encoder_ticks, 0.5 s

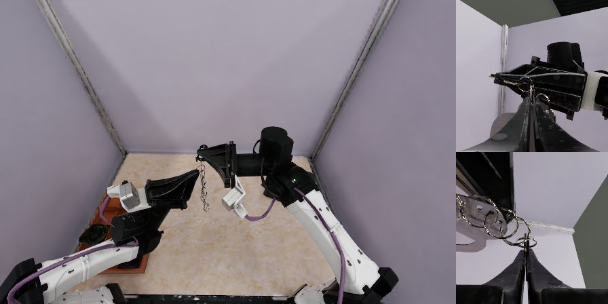R joints 33 83 101 -22 -61 -107, 268 11 505, -5 100 -2, -21 1 98, 4. L joints -45 73 45 84 9 -17, 225 33 480, 29 -51 81, -89 -45 4, 2. Camera -68 -52 857, 70 -1 -71, 1 -100 2
2419,2997,3202,1798,1357,832,4,1533,2877,2556,3003,2153,1860,2

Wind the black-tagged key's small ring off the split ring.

2441,2986,3230,1780,1404,853,0,1516,2884,2580,3015,2151,1877,0
